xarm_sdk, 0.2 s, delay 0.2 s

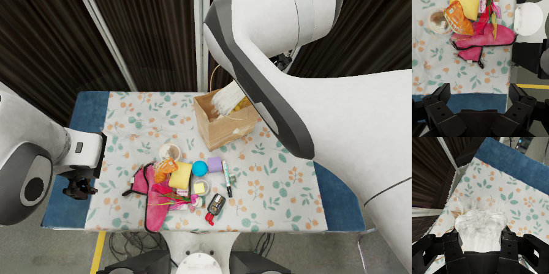R 594 -186 420, 13 -22 -97, -86 -50 0, 42. L 326 254 311, -1 -2 -100, -100 -1 1, 85. Camera 194 -38 873, 39 2 -92, 2 -100 -1
right.set_servo_cartesian([593.9, -186.4, 419.8, -179.9, -15.0, -59.8])
right.set_gripper_position(422)
left.set_servo_cartesian([325.8, 254.5, 311.3, 179.4, -1.0, -89.2])
left.set_gripper_position(850)

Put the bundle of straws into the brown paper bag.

right.set_servo_cartesian([611.2, -172.9, 423.3, -180.3, -19.5, -62.8])
right.set_gripper_position(23)
